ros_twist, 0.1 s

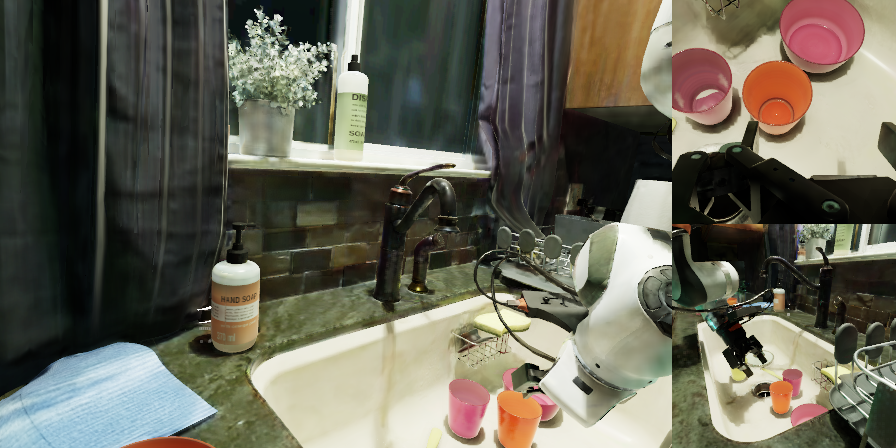R 355 -5 -73, 44 -50 -75, -70 -71 6, 88. Camera 122 615 287, 81 -56 -18, -55 -83 8

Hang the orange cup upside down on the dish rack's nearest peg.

twist: {linear: {x: 0.004, y: -0.001, z: -0.039}, angular: {x: -0.07, y: 0.03, z: 0.20}}
gripper: {position: 0.088}
